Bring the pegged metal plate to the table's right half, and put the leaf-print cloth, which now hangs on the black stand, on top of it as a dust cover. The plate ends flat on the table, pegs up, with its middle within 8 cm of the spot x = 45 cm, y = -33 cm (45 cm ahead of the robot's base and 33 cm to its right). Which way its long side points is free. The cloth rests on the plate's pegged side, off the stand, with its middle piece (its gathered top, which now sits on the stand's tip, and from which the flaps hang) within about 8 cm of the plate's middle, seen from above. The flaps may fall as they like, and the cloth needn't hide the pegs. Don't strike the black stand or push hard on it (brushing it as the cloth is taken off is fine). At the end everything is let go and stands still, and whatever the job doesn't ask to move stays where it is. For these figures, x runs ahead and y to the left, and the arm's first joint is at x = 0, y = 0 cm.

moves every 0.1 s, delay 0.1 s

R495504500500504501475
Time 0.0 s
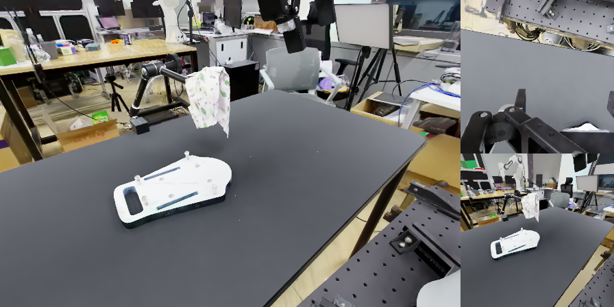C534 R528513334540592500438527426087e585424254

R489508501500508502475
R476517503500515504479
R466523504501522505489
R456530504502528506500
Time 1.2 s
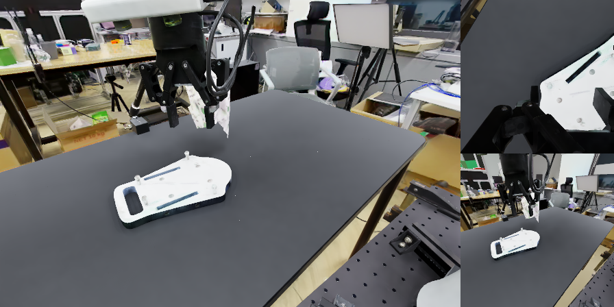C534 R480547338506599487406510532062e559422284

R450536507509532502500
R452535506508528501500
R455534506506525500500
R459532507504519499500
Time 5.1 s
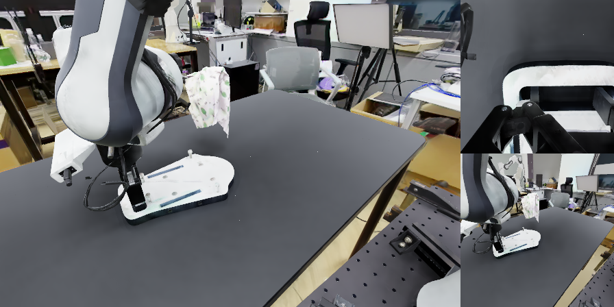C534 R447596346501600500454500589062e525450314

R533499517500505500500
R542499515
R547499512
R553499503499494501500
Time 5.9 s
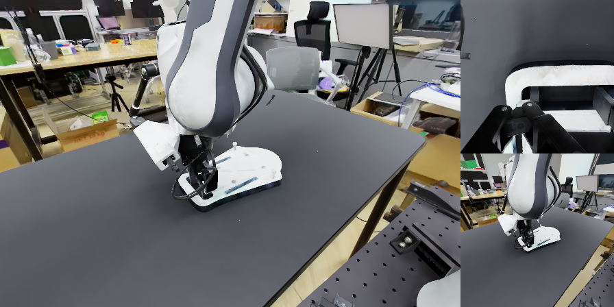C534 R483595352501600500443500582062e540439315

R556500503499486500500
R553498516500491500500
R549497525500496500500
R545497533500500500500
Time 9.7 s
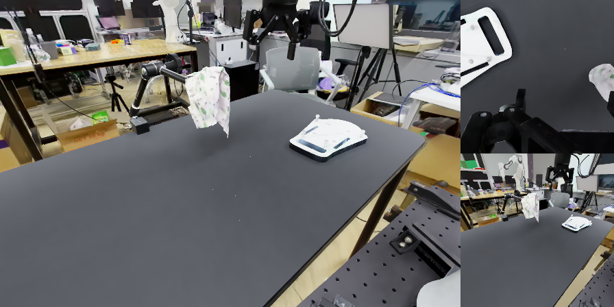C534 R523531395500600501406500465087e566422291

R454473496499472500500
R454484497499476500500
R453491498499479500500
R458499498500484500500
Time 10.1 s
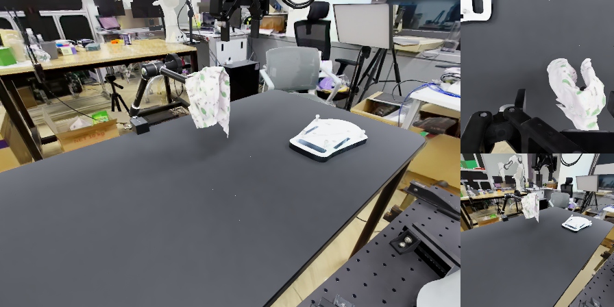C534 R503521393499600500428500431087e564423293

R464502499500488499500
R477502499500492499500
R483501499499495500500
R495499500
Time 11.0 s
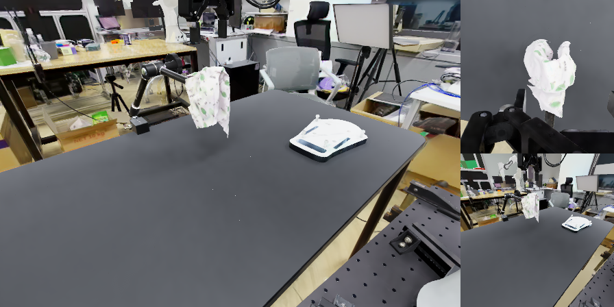C534 R489521392500600500441500420087e561425301

R499515501501503500500
R498520502501504500500
R499524501501503499500
R498525502500502499500
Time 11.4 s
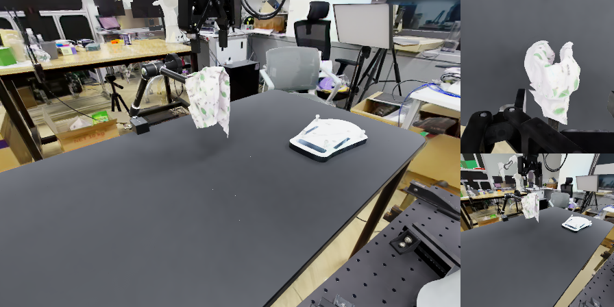C534 R488527392501600500437501422087e561426303

R499523502
R500522501
R500518501
R500515500
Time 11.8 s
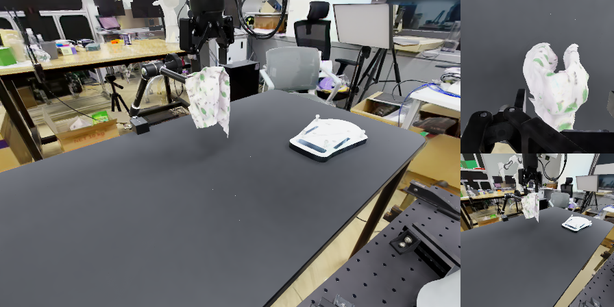C534 R488537393501600500436501423087e560428307

R500510501501501500460
R500507501501501500460
R500503500500500500460
R500502500500500500460
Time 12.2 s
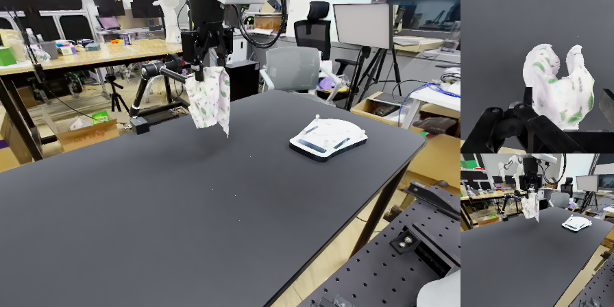C534 R488541393501600500436501423069e560429309

R500500501500500501460
R500500501500500500460
R500500500500500500460
R500500500500500500460
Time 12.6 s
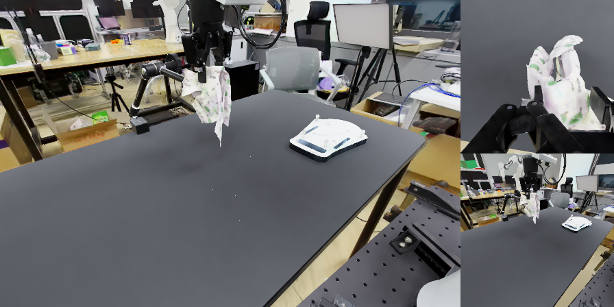C534 R488541393501600500436501423055e560429309

R500497500
R500494500
R500482500
R500470500
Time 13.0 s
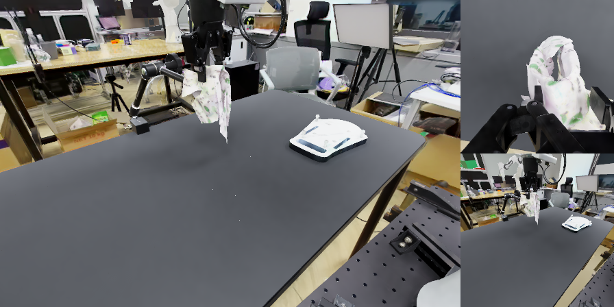C534 R488540393501600500436501423055e560428308

R501454500
R501449499500500500460
R503444499499500500460
R506442499499500500460
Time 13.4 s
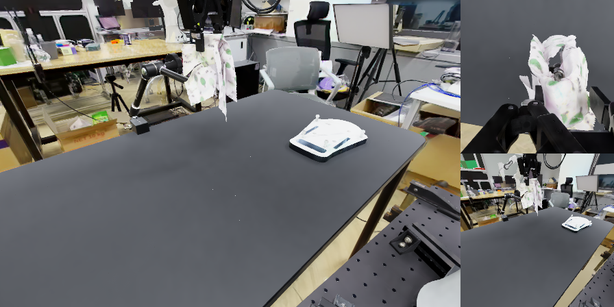C534 R488521393501600501436502423053e561426302

R510449501
R513458502
R512476501
R510485501
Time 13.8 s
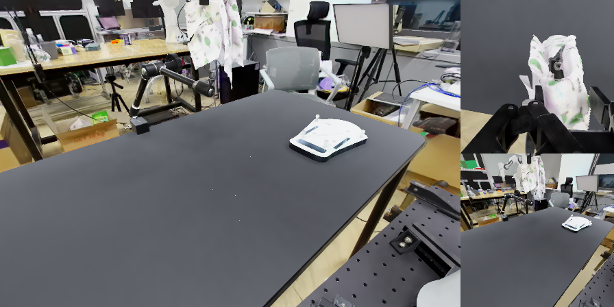C534 R492501394501600501436501424053e562424297

R505495500
R501498499
hold
hold
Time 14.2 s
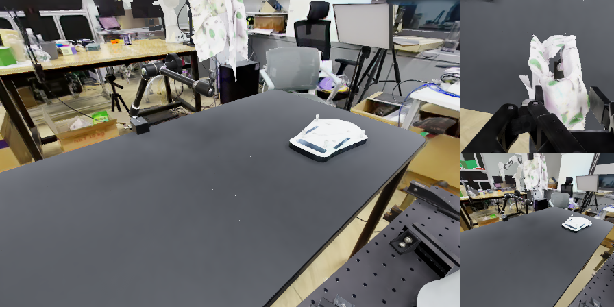C534 R494498395501600501436501423053e562424296

hold
hold
R507499501
R513499503
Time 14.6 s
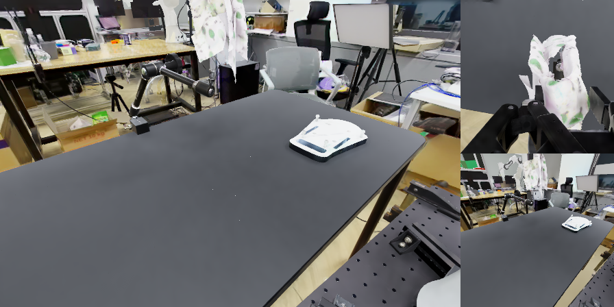C534 R494498395501600501436501423053e562424295

R528501506
R537503508
R549509512
R553514513
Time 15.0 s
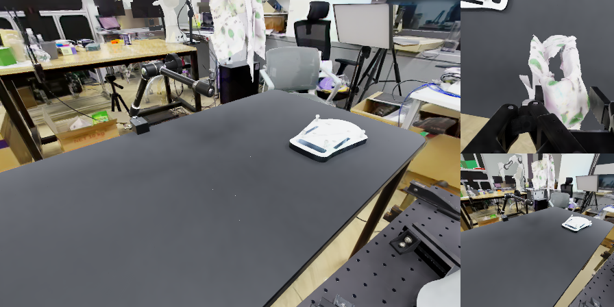C534 R507499397501600500436501423053e564423293

R555523514
R554527513
R553530513
R554529513
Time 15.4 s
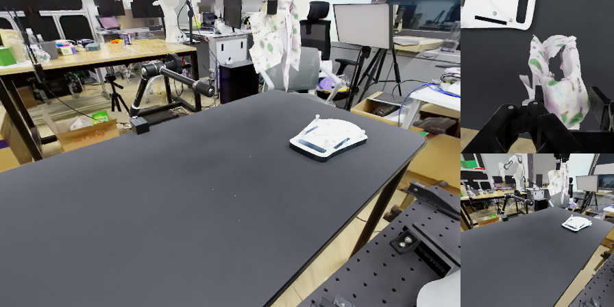C534 R530509403501600500436501423053e567422291

R554529514
R554530514
R552531515
R551531514
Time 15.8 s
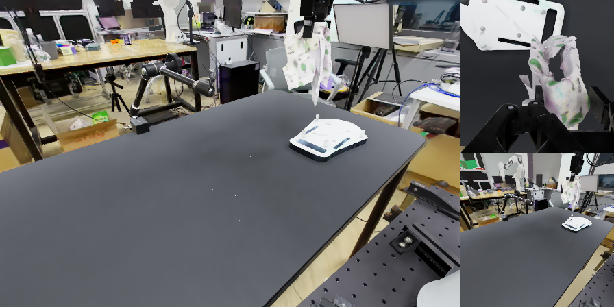C534 R554521408501600500436501424053e571423294

R545532513
R542534511
R535536510
R530536509
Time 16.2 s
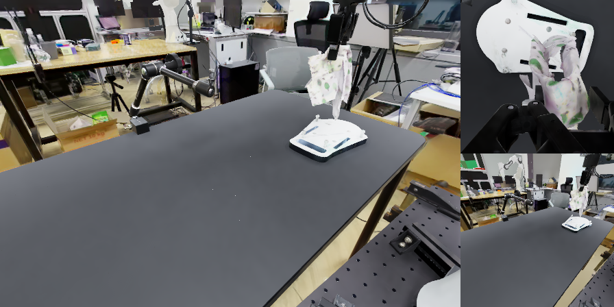C534 R573535413501600500436500424053e575425302

R521536507
R515535505
R508535503
R504534502
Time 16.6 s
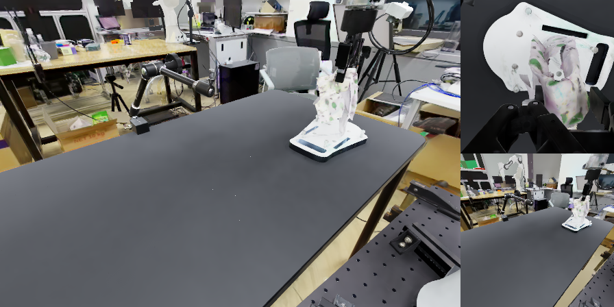C534 R581550415501600500436500423053e578428310

R501534501
R501533501
R500529501
R500530500500500500460
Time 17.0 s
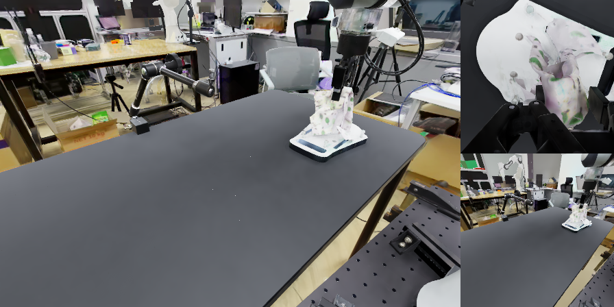C534 R581563415500600500436500423052e580432317

R501521502501500500460
R501516501500500499460
R501510501
R500508501
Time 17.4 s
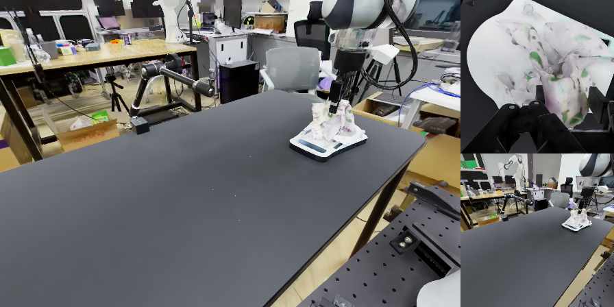C534 R581572415500600500436500423052e580435322

R501504502
hold
hold
hold
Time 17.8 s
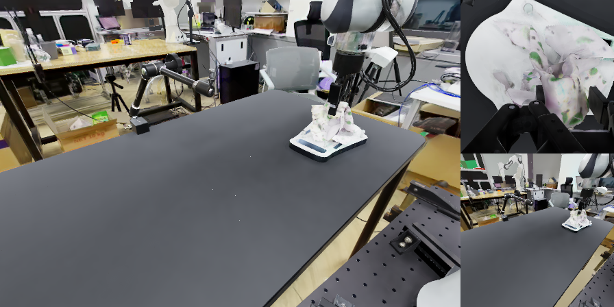C534 R581573415501600500436501423052e580435323

R500501500500500500535
R500501500500500500535
R500501500500500500535
R500500501501500500528
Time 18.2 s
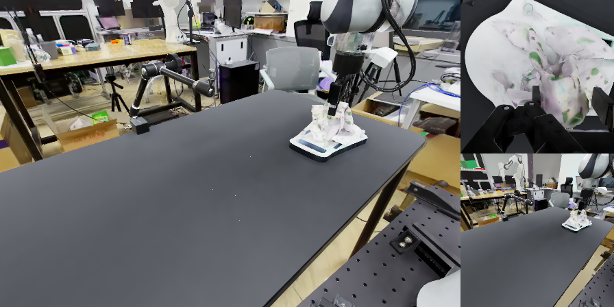C534 R581573415501600500436501423064e580436323

R500496500500500500518
R500493499500500500509
R500483499
R499475499
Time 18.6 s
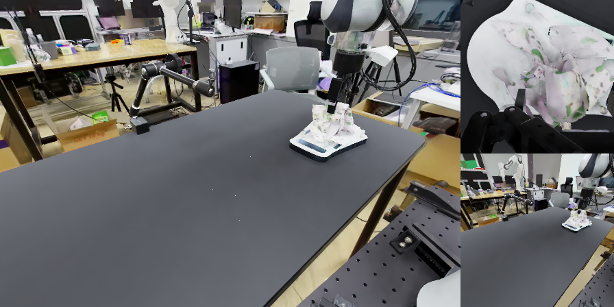C534 R582571416501600501436501423087e580435322

R499464498
R498457498
R499456499
R499459498
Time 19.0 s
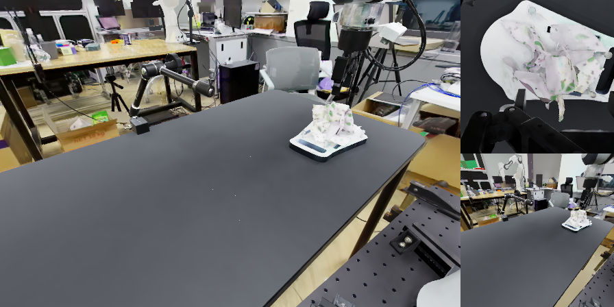C534 R582556416501600501436502423087e579430314

R499473499
R499483499
R499494499
R500498499
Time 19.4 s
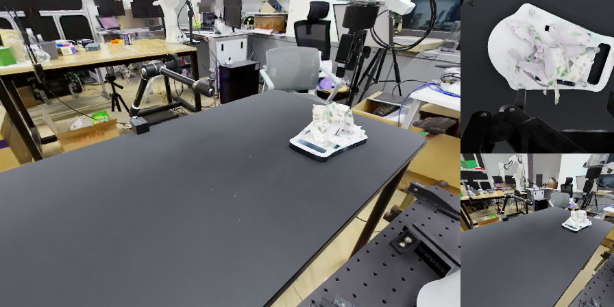C534 R582546416501600501436501423087e578427309

hold
hold
hold
hold
